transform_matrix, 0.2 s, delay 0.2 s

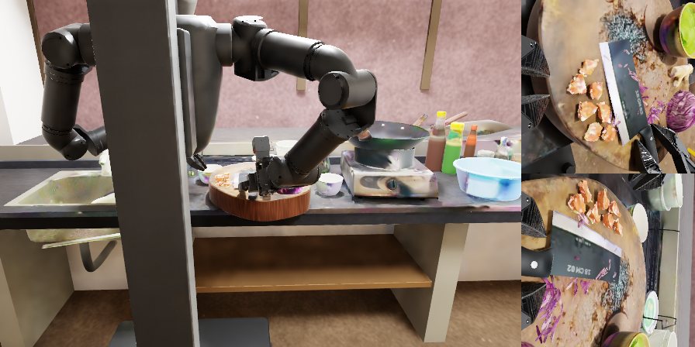R 179 -230 87, 86 19 -47, 21 -98 0, 49. L 329 -46 117, -20 -69 -70, -96 28 0, 18. Camera -950 -219 518, 95 -3 -32, -4 -100 0
right matrix: 0.456 0.213 0.864 0.179 0.097 -0.977 0.190 -0.230 0.885 -0.003 -0.466 0.087; gripper: 0.049
left matrix: -0.194 -0.961 -0.196 0.329 -0.668 0.276 -0.691 -0.046 0.718 -0.003 -0.696 0.117; gripper: 0.018

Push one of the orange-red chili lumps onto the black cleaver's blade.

right gripper: 0.050
left matrix: -0.195 -0.961 -0.198 0.328 -0.668 0.278 -0.690 -0.057 0.718 -0.002 -0.696 0.112
